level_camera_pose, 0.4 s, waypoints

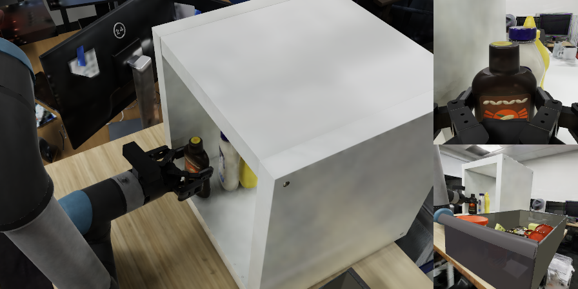R -46 710 642, 76 19 63, 64 2 -77, 69. Camera 847, 0 72 70, 100 0 0
R489678410576519563564502423069

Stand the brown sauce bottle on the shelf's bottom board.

R489677410576520562563502423085
